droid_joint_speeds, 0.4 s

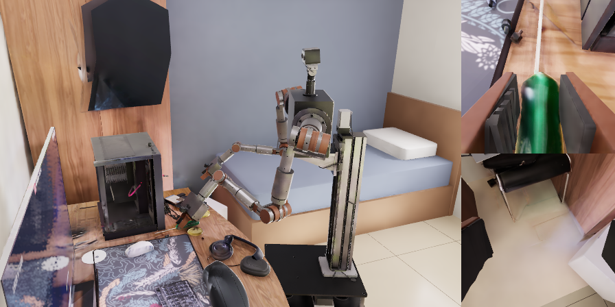R joints -102 78 112 -100 25 46 -10, 660 -452 -55, 74 2 -67, 1 -100 -2, 72. L joints -100 -93 124 -95 39 91 -71, 680 342 38, 61 36 -70, 50 -86 0, 23. Torso joints 569. Base. Camera 372 1986 988, 4 -94 -34, -100 -5 0

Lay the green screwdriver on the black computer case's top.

[0.00, 0.00, 0.00, 0.00, 0.00, 0.00, 0.00, 0.00, -0.09, -0.02, 0.01, -0.17, -0.02, 0.21, 0.15, 0.84, 0.000, 0.000, 0.000, 0.000]
